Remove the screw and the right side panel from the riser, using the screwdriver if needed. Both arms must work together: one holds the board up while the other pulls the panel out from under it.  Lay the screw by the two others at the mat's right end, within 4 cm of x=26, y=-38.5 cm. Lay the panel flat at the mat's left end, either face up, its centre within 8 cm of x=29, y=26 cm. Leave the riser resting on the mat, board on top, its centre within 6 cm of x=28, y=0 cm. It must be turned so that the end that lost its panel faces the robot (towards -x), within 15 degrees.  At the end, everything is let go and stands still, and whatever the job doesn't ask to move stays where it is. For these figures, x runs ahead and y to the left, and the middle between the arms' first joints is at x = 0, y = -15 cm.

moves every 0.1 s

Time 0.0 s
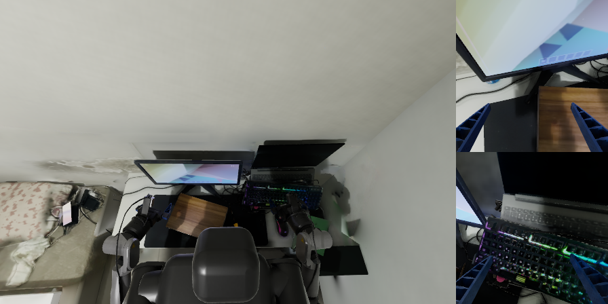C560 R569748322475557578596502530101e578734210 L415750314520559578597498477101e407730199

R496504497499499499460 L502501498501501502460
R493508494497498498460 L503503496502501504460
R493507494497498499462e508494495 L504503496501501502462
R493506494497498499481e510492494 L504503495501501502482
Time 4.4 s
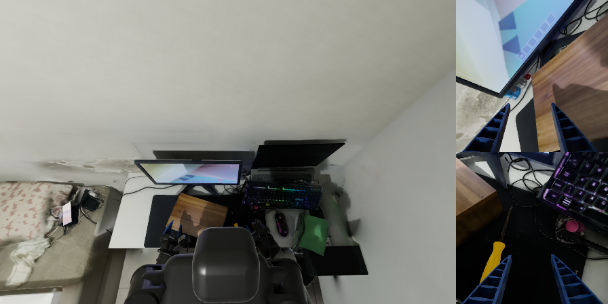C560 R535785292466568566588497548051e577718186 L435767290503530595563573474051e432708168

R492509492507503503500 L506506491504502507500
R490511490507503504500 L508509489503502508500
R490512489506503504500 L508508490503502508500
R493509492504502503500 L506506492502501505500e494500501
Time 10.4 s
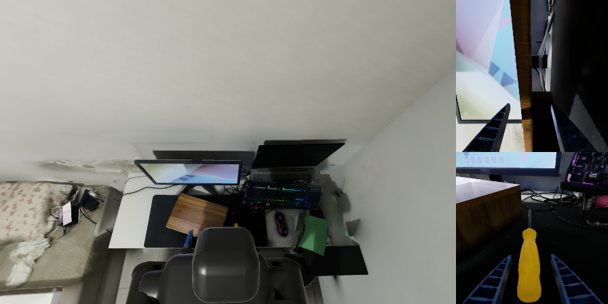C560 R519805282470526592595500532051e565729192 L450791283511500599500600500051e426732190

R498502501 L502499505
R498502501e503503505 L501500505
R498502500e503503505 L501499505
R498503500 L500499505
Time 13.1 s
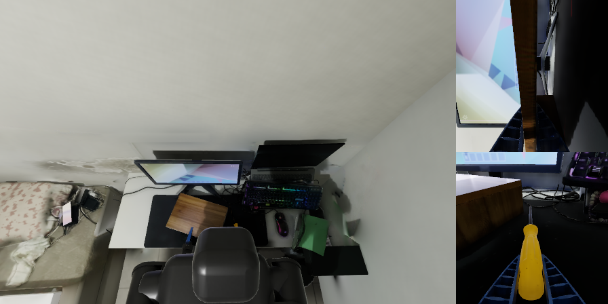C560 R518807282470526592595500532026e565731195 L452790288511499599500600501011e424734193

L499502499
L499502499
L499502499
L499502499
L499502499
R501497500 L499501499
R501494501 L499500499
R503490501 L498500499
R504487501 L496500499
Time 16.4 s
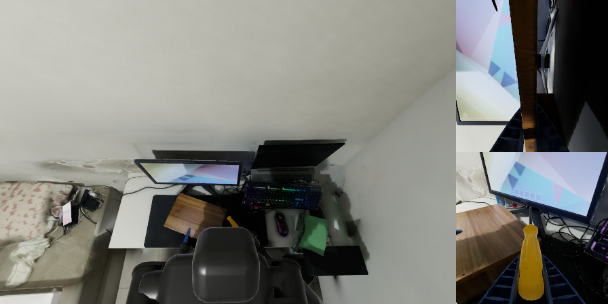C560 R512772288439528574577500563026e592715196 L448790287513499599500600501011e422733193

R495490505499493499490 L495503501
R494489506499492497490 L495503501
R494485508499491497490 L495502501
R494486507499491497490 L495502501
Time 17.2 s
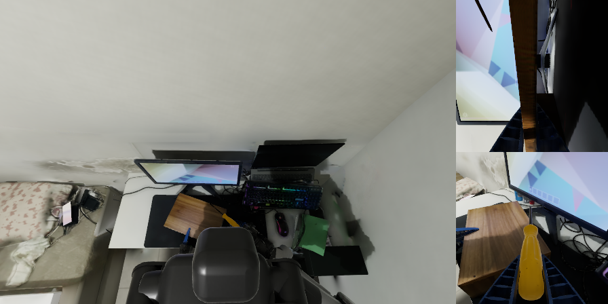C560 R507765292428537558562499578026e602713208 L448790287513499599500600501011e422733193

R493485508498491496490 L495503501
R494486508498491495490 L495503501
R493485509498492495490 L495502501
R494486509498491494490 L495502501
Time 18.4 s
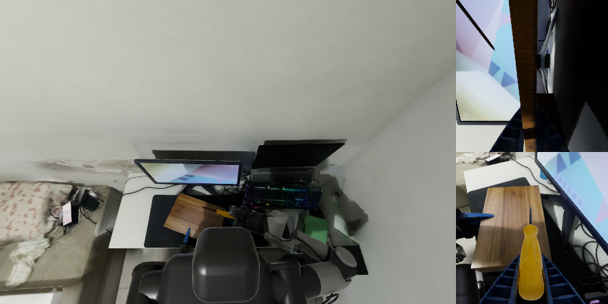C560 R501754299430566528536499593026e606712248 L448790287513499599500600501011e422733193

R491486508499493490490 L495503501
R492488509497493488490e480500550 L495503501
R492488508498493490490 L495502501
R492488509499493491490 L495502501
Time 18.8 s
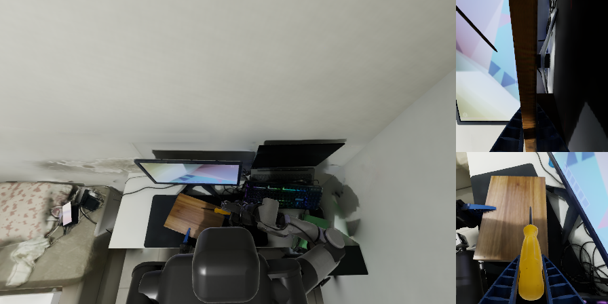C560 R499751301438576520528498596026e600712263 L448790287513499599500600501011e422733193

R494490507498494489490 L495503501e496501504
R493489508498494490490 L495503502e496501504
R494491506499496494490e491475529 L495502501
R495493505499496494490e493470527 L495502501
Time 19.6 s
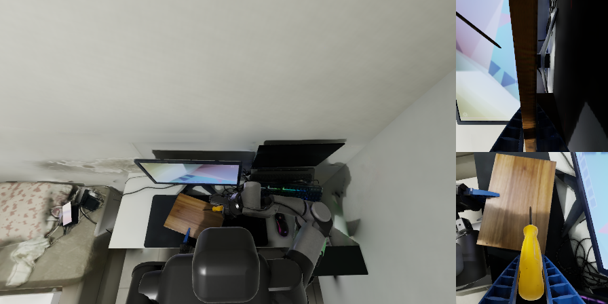C560 R495745305456590507514499599026e585696288 L448790287512499599500600501011e421733193

R500496505499498493490 L495503501
R499497505499499491490 L495503501
R496496503499499492490e481476516 L495502501
R497496502498498493490e484472514 L495502501
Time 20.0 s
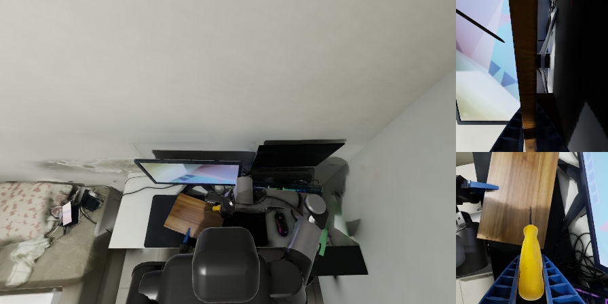C560 R494744306466594504513500599026e579689294 L448790287512499599500600501011e421733193

R500496505499499494490 L495503501
R499498504499500490490 L496503501
R499499502498501485490 L496502501
R497498502498500488490e471472512 L495502501
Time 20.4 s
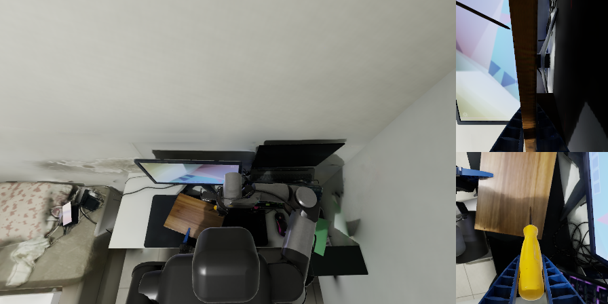C560 R494744307481598501513501599026e568681299 L448790287512499599500600501011e421733193

R497498503498501487490e468468510 L495503501
R501498506499503482490 L496503501
R498497504498503480490 L496502501
R498497505498503480490 L495502501
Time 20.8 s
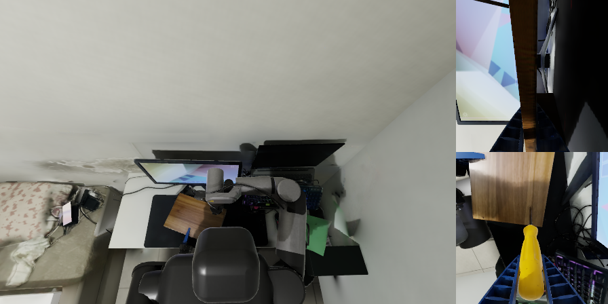C560 R493744307505600497518502598026e552669302 L448790287512499599500600501011e421733193

R499497506499502483490 L495503501
R499497506499501485490 L495503501
R500498504499501489490e466480491 L496502501
R500498504500501493490 L496502501
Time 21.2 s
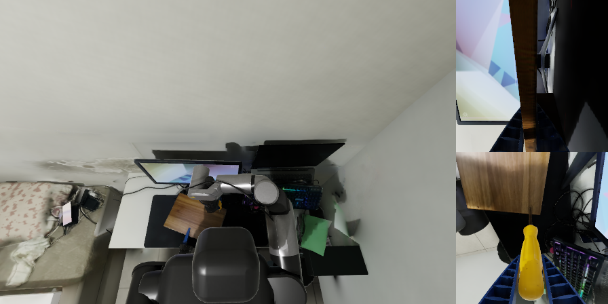C560 R493743309523597495520501598026e536659299 L448790287512499599500600501011e421733193

R501499503501501497490 L495503501
L495503501
L496502501
L496502501
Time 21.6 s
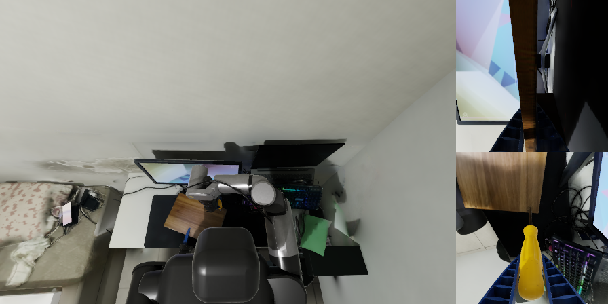C560 R493743309525597495520500598026e534659299 L448790287512499599500600501011e421733193

L495503501
L495503501
L496502501
L496502501
R502500499 L495503501
R504500497 L495503501
R505501496 L495502501
R505501497e500485496 L496502501
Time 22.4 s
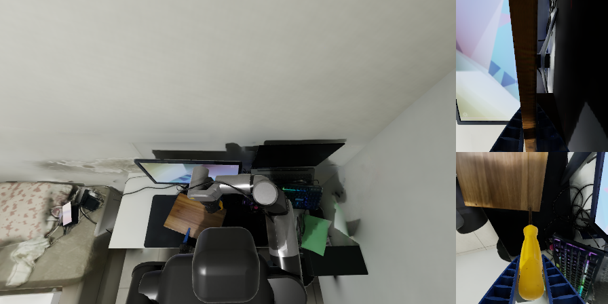C560 R494743308525597495520500598026e536658299 L448790287512499599500600501011e421733193

R505501498e498482494 L496503501
R506499501 L495503501
R505500499 L495502501
R504500497 L496502501
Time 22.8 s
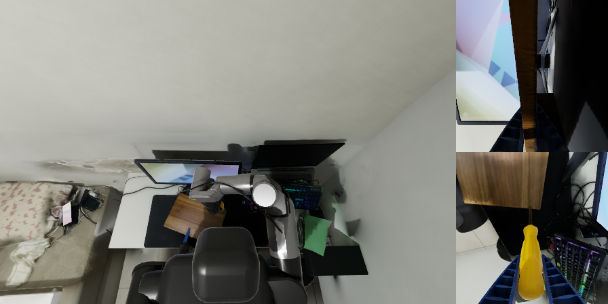C560 R496743307525597495520500598026e536654297 L448790287512499599500600501011e421733193

R505500497 L496503501
R504501497e501493498 L495503501
R503501499e499493498 L495502501
R502501500 L496502501
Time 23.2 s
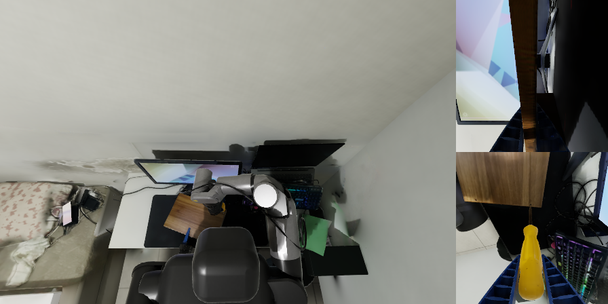C560 R497744306525597495520499598026e537652297 L448790287512499599500600501011e421733193

R501503500 L496503501
R500504500 L495503501
R500504500 L495502501
R500504499 L496502501
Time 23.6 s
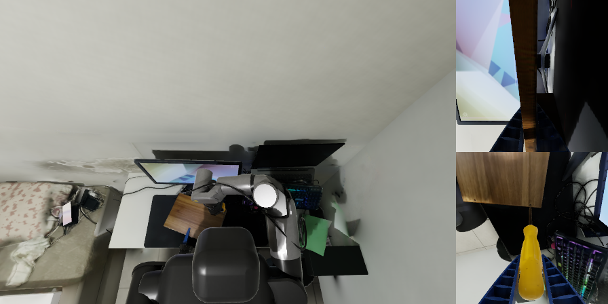C560 R497745306525597495520499598026e536652297 L448790287512499599500600501011e421733193

R500503499 L496503501
L495503501
L495502501
L496502501
L496503501
L495503501
L495502501
L496502501
R499500501 L496503501
R498500501 L495503501
R498501501 L495502501
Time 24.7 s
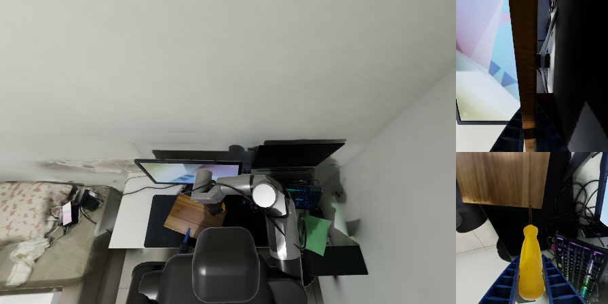C560 R497746306525597495520499598026e536652297 L448790287512499599500600501011e421733193

R500502500 L496502501
R500502500 L496503501
R500502500 L495503501
R500502501 L495502501
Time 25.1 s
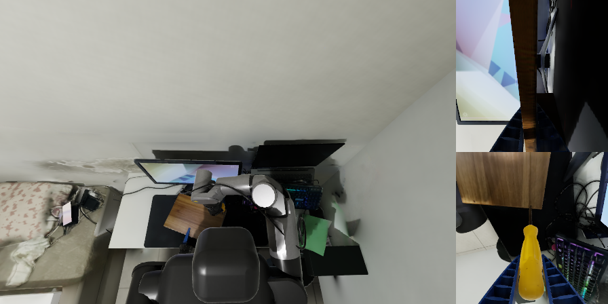C560 R497746306525597495520500598026e536653297 L448790287512499599500600501011e421733193

R500502501 L496502501
R500502500 L496503501
R499502500 L495503501
L495502501
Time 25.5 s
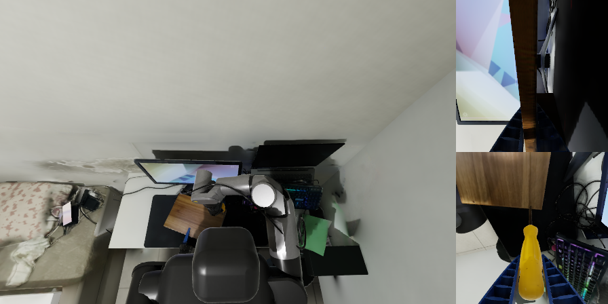C560 R497747306525597495520500598026e536653297 L448790287512499599500600501011e421733193

R500501500 L496502501
L496503501
L495503501
L495502501
L496502501
L496503501
L495503501
L495502501
L496502501
R500500501500496500490 L496503501
R500502501500492500490 L495503501
R500501501500486500490 L495502501
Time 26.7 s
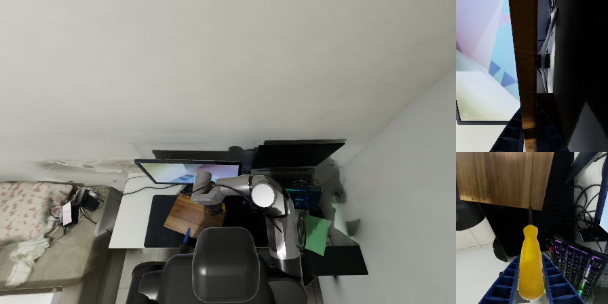C560 R497747306525597497512500599026e536653297 L448790287512499599500600501011e421733193

R500500501500482500490 L496502501
R500499501500481500490 L496503501
R499499501500481500490 L495503501
R499498501500481500490 L495502501
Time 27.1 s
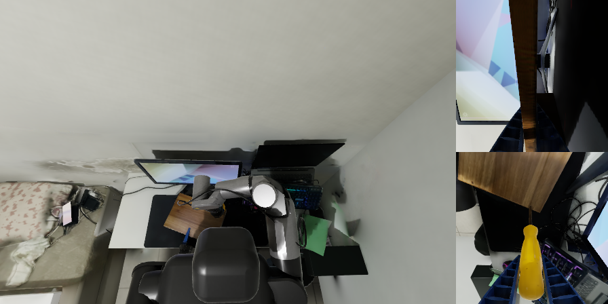C560 R497747307525597504484500599026e536652297 L448790287512499599500600501011e421733193

R499498501500481500490 L496502501
R500500502500481500490 L496503501
R500502502500480500490 L495503501
R500501501500481500490 L495502501
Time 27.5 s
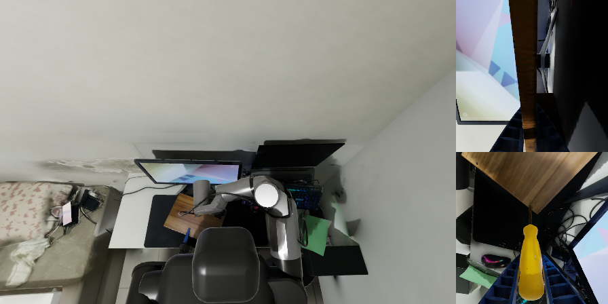C560 R497747308524597511458500591026e538652297 L448790287512499599500600501011e421733193

R499500501500481501490 L496502501
R498499501500481501490 L496503501
R498499500500481500490 L496503501
R498498500501481500490 L495502501
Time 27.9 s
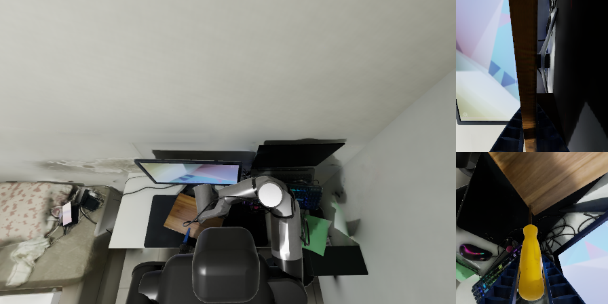C560 R497747308520597517434500575026e540651297 L448790287512499599500600501011e421733193

R498499500500481501490 L495502501
R499500501500480500490e511504503 L496503501
R499502502500481500490 L496503501
R499503501500481501490 L496502501
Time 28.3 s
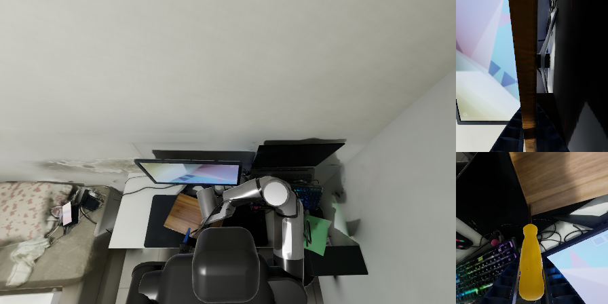C560 R496747309514596522416500554027e544651298 L448790287512499599500600501011e421733193

R499502500500481501490 L496502501
R498501499499481500490 L496503501
R498500498499481500490 L496503501
R499500498499482500490 L496502501
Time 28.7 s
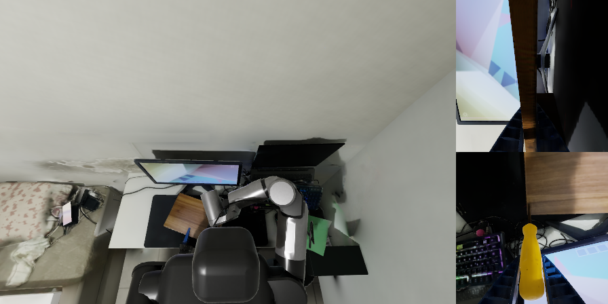C560 R496747309507597525404500528027e548651298 L448790287512499599500600501011e421733193

R499500498499482500490 L496502501
R499500498500481500490e515507502 L496503501
R500500498500481500490e517508502 L496503501
R500500498499481500490 L496502501
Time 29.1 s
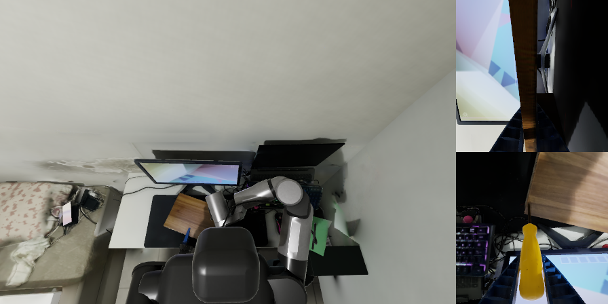C560 R495747309500596526400500500027e554652298 L448790287512499599500600501011e421733193

R500500498499482500490 L496502501
R500501499500482500490 L496503501
R500501499500481500490 L496503501
R501501499499482500490 L496502501
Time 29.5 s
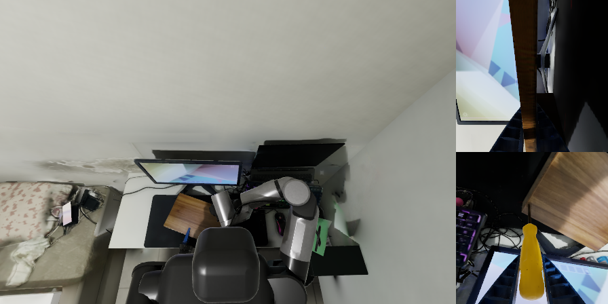C560 R494747309493597525404500472027e560653298 L448790287512499599500600501011e421733193

R501500499499482500490e517509500 L496502501
R501500499500482500490e516510500 L496503501
R500502500500482500490 L496503501
R500504500500482500490 L496502501
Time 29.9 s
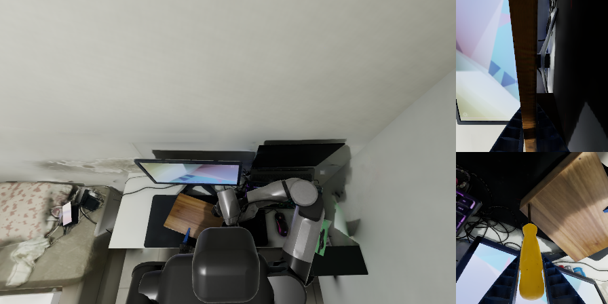C560 R494747308487597522414500449027e565655297 L448790287512499599500600501011e421733193

R501503500500482500490 L496502501
R502502499499486499490 L496503501
R503502498499490499490 L496503501
R503502499499495499490 L496502501
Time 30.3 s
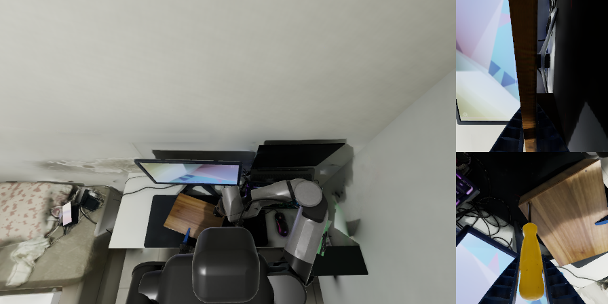C560 R493747308482596519428500431027e569656297 L448790287512499599500600501011e421733193

R503501499 L496502501
R503501499 L496503501
R502501499 L496503501
R500500500 L496502501
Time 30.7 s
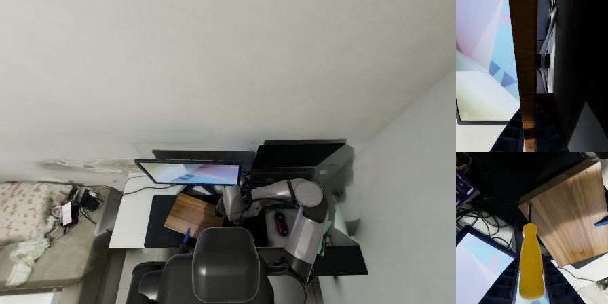C560 R493747308482596519428500431026e569656296 L448790287512499599500600501011e421733193

L496502501
L496503501
L496503501
L496502501
L496502501
L496503501
L496503501
L496502501
L496502501
L496503501
L496503501
R500491500 L496502501
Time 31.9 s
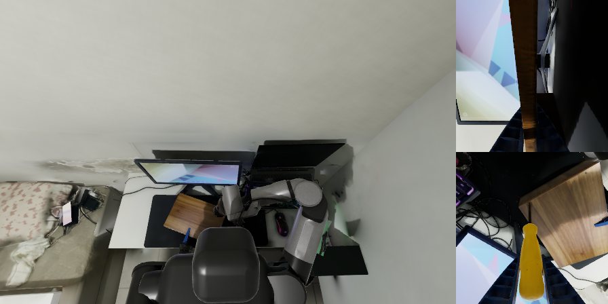C560 R493747308482597518428500431026e568656297 L448790287512499599500600501011e421733193

R500483500 L496502501
R499481502 L496503501
R498485503 L496503501
R498492502499510504490 L496502501
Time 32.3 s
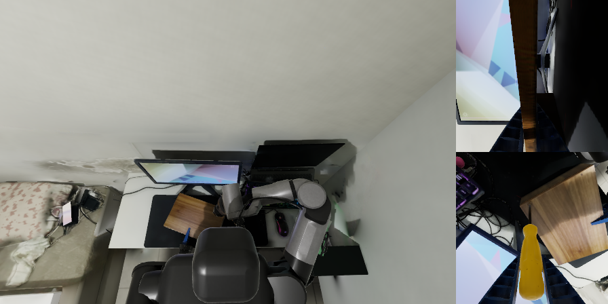C560 R494741308483597518426499433026e569653295 L448790287512499599500600501011e421733193

R498496502497521506490 L496502501
R498498501495534508490 L496503501
R498498501493543509490 L496503501
R498499500492545510490e502513504 L496502501
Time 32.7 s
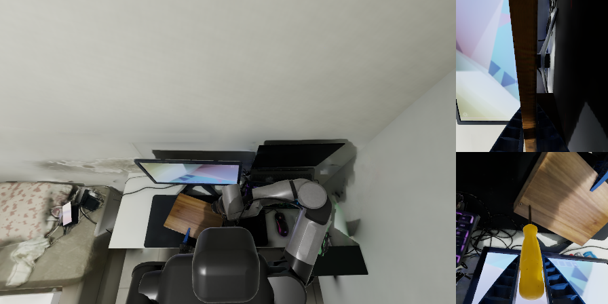C560 R494741308482597519404488473026e569653295 L448790287512499599500600501011e421733193

R498499500492546510490e502516504 L496502501
R497500498491546510490 L496503501
R497499499491546510490 L496503501
R497498501492546510490 L496502501
